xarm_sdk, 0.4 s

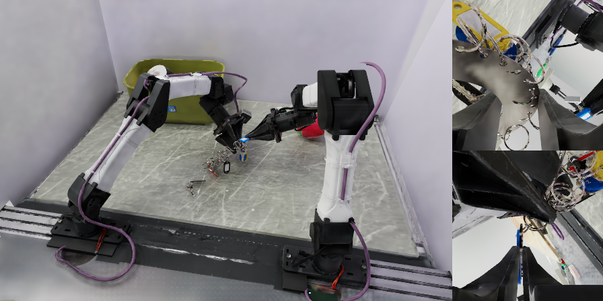R 315 -79 148, -6 91 -41, -24 -41 -88, 3. L 319 -41 100, -45 -72 -53, -4 -58 81, 29. Camera -452 -143 705, 77 14 -62, 17 -98 0
right.set_servo_cartesian([315.4, -78.9, 148.1, -114.9, 14.4, -2.7])
right.set_gripper_position(34)
left.set_servo_cartesian([319.1, -41.4, 100.2, 123.2, 13.4, -23.1])
left.set_gripper_position(284)

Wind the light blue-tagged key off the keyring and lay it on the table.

right.set_servo_cartesian([307.4, -68.7, 155.4, -113.3, 14.3, -0.1])
right.set_gripper_position(0)
left.set_servo_cartesian([318.5, -41.5, 105.6, 126.0, 12.7, -22.0])
left.set_gripper_position(94)
